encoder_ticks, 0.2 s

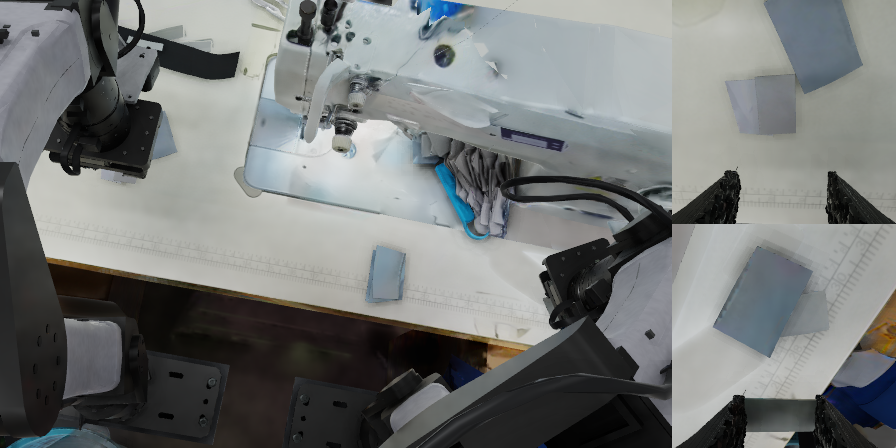R joints -44 78 43 -47 2 17, 158 -306 56, 6 -12 -99, -88 -47 1, 35. L joints 12 84 50 -56 -1 11, 221 190 61, -1 0 -100, 2 -100 0, 44. Camera -3 -2 708, 30 -7 -95, 17 -98 12
1546,2932,2532,1509,2075,2240,35,2189,3008,2615,1411,2041,2171,44

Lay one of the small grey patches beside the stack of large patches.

1546,2932,2532,1509,2075,2240,32,2205,3019,2607,1435,2047,2196,44
